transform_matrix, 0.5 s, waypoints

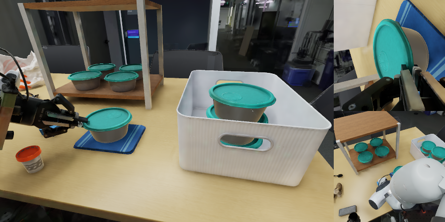R 388 161 72, 76 -44 -48, -42 25 -88, 13. Camera 174 -316 338, 71 54 -46, 59 -80 -2
matrix: -0.503 -0.416 0.758 0.388 -0.864 0.246 -0.439 0.161 -0.004 -0.876 -0.483 0.072; gripper: 0.013

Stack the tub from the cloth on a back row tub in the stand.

matrix: -0.311 -0.442 0.841 0.408 -0.950 0.149 -0.273 0.211 -0.005 -0.884 -0.467 0.163; gripper: 0.000
